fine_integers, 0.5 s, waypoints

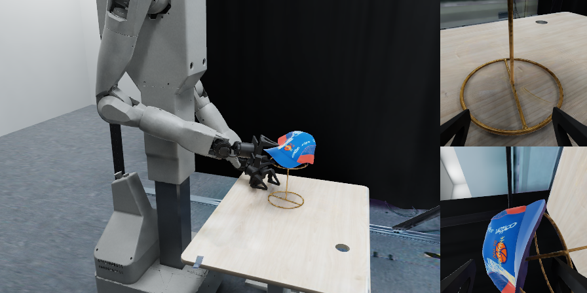R 456 -2 249, 86 47 -17, -19 0 -98, 71. L 423 140 39, 84 -49 -24, -50 -87 1, 79. Base. Camera 748 -1378 785, -33 88 -34, 94 35 0
45609,-162,24936,-14965,9843,-7087,7129,42324,14032,3912,21675,-5744,17012,7870,0,0,0

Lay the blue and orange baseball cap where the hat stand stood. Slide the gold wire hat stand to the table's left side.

45289,176,24480,-14754,10754,-7106,6256,44976,12435,3660,21722,-5816,16841,6742,-11,-7,-8
